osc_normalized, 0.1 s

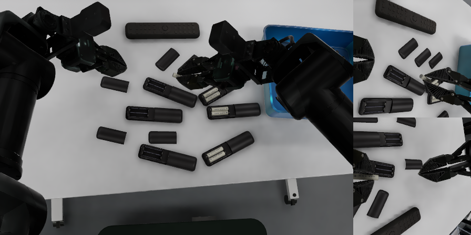R 532 67 69, 21 63 -74, 95 -30 2, 10. L 562 208 53, 8 -66 -74, -99 -12 0, 0. Camera 161 220 872, 31 -16 -94, -6 -99 14

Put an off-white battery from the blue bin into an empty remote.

[0.004, 0.082, -0.044, 0.016, -0.001, -0.015, 0.93, -0.002, -0.004, 0.000, 0.000, 0.000, 0.000, 1.00]
